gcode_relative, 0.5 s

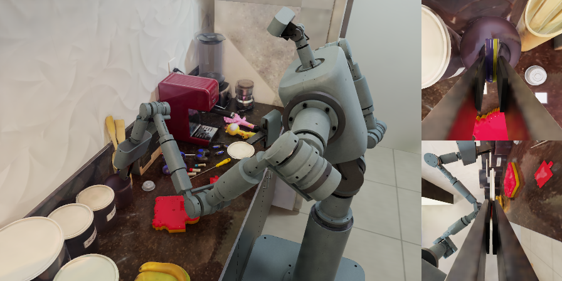R 241 -123 160, 42 90 -8, -3 -7 -100, 2. L 631 232 140, 36 10 -93, -7 -99 -13, 13. Camera -27 995 948, 31 -77 -56, -93 -37 0

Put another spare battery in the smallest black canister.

T1 G91 G1 X0.0 Y0.0 Z0.0 A0.0 B0.0 C0.0 S0.0
T2 G91 G1 X15.0 Y5.2 Z-24.9 A-1.1 B3.1 C-0.2 S0.0
